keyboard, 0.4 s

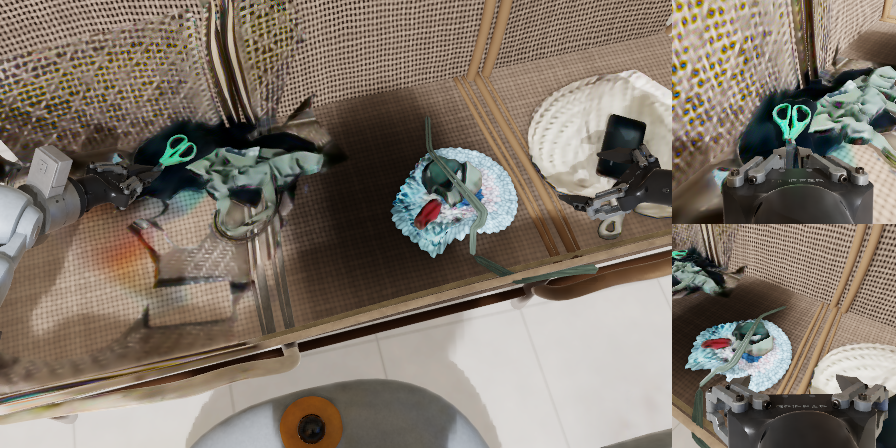R 375 864 465, -52 69 50, 69 0 72, 100. L -316 957 524, 45 65 61, 80 0 -60, 14. Camera 994, 0 91 41, 100 0 0

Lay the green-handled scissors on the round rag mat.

L> d51 r16 s7 e2 x14
